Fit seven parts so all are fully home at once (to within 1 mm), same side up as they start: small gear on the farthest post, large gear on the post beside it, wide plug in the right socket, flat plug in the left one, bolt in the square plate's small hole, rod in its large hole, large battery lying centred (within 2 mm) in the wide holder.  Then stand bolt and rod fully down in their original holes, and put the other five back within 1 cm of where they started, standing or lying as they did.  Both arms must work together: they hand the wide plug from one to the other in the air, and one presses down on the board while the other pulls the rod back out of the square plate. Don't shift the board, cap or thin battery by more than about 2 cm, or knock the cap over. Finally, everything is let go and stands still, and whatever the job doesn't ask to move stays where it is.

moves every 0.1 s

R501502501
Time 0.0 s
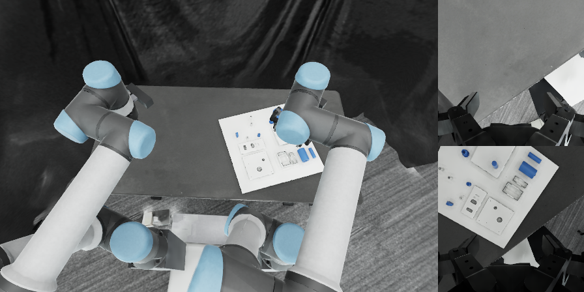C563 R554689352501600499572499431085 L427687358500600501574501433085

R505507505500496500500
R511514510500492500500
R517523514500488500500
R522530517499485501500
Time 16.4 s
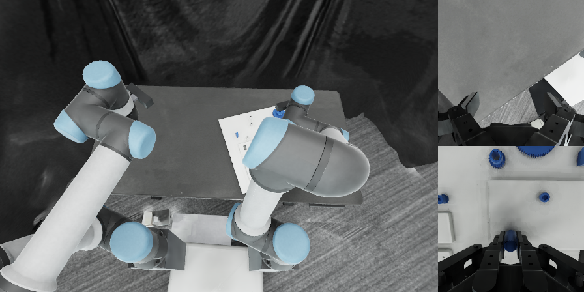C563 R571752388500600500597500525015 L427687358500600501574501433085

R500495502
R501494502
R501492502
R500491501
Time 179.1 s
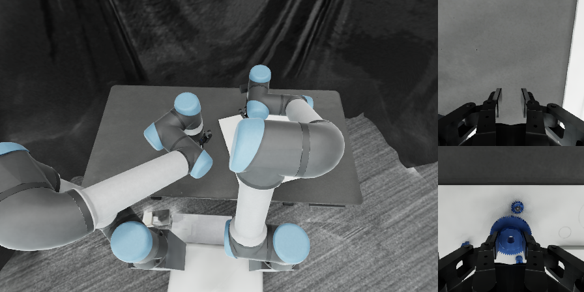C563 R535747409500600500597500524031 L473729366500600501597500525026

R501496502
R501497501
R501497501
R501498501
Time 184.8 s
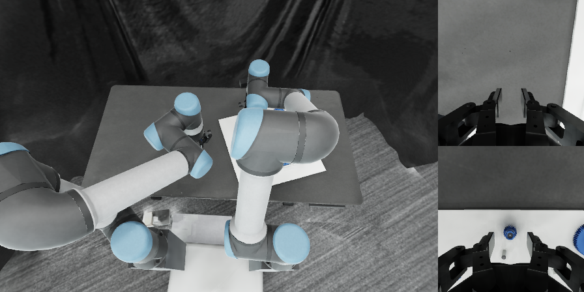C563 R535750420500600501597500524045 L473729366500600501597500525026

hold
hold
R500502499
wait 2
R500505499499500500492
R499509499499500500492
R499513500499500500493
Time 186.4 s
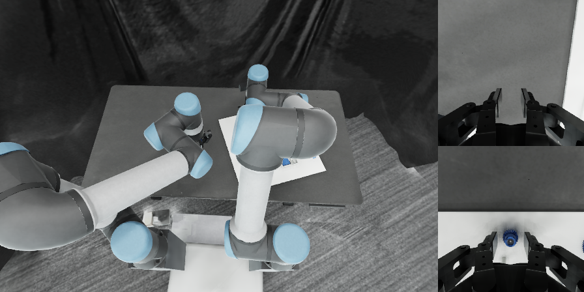C563 R535756419500600500597500524037 L473729366500600501597500525026

R500502500
R500502500
hold
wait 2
R500500500500500500463
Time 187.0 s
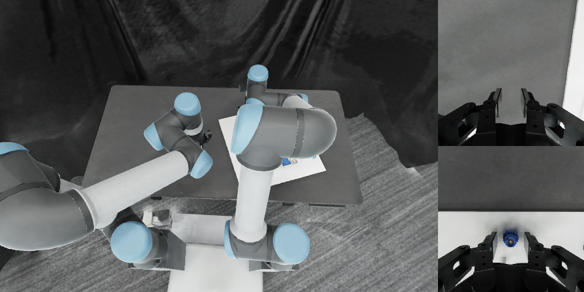C563 R535757419500600500597500524036 L473729366500600501597500525026

R500500500500500500463
R500500500501500500465
R500500500501500500480
R500500500500500500481
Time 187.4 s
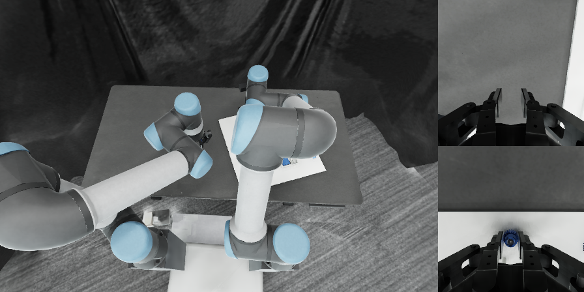C563 R535757419500600500597500524020 L473729366500600501597500525026

R500500500500500500481
hold
hold
hold
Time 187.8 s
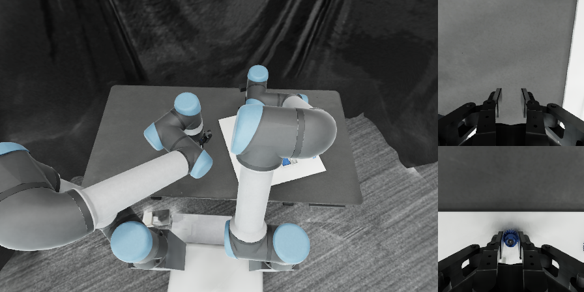C563 R535757419500600500597500524020 L473729366500600501597500525026

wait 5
R500499501
R500497501
R499496502
R500494502
R500493502
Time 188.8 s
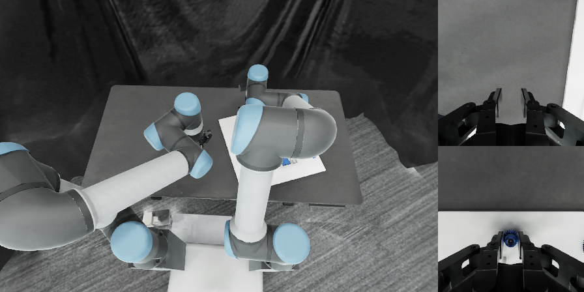C563 R535756419500600500597500524020 L473729366500600501597500525026

R500492502
R500492502
R500491502
R500490502
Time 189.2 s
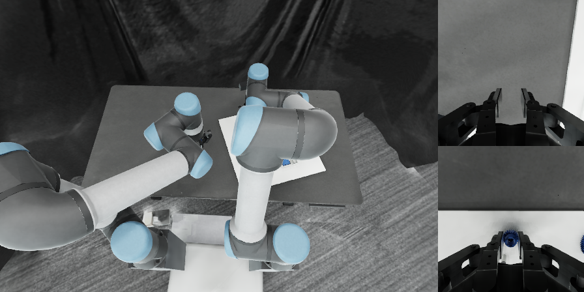C563 R535755419500600500597500524020 L473729366500600501597500525026

R500489502
R500487501
R500485501
R500488502
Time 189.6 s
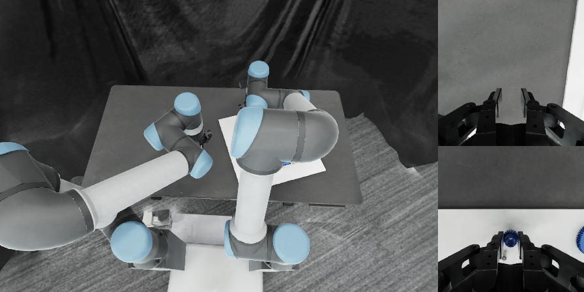C563 R535751419500600500597500524020 L473729366500600501597500525026

R500492502
R500496502
R500497501
R500497501
R500497500
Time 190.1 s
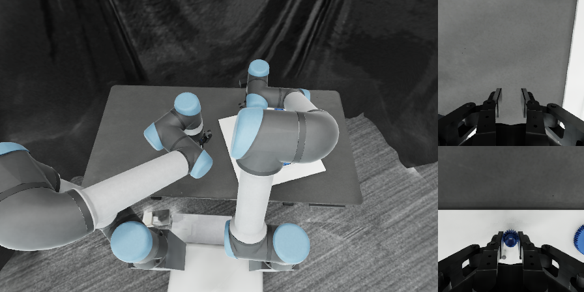C563 R535750420500600500597500524020 L473729366500600501597500525026

R500498500
hold
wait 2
R526502494
R572506480
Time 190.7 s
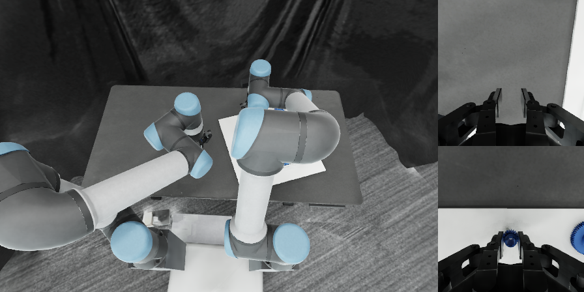C563 R541750419500600500597500524020 L473729366500600501597500525026

R590508472
R559506480
R518502493
hold
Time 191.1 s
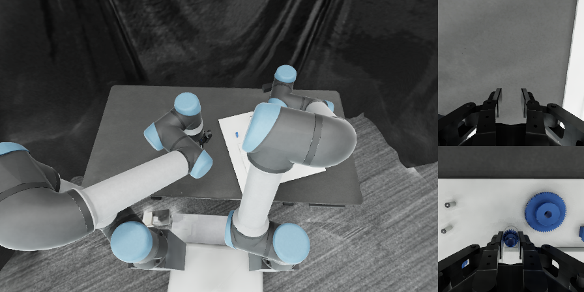C563 R560752413500600500597500524020 L473729366500600501597500525026

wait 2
R500505499
R500508499
R500508499
R500508499
R500509499
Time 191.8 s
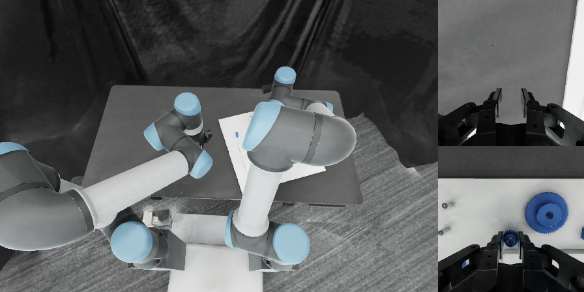C563 R560754414500600501597500524020 L473729366500600501597500525026

R500509499
R500507499
R500506499
R500506499
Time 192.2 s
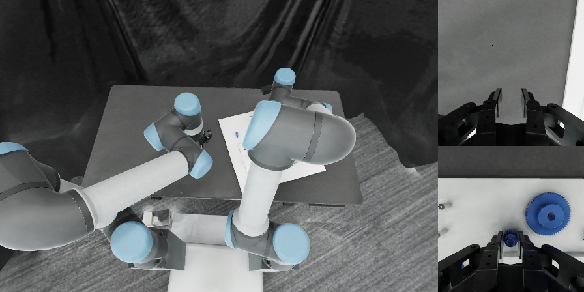C563 R560755414500600501597500524020 L473729366500600501597500525026

R500505498
R500504498
R500504498
R500503499
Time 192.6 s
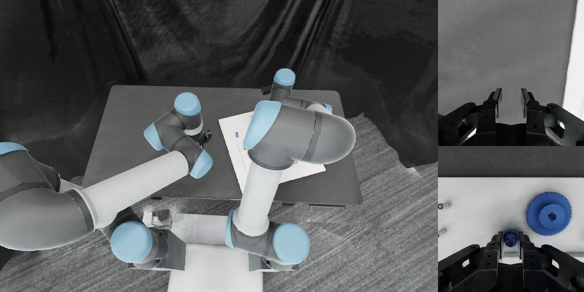C563 R560756413500600501597500524020 L473729366500600501597500525026

R500503499
R500502499499500500514
R500501500499500500514
R500500500500500500514
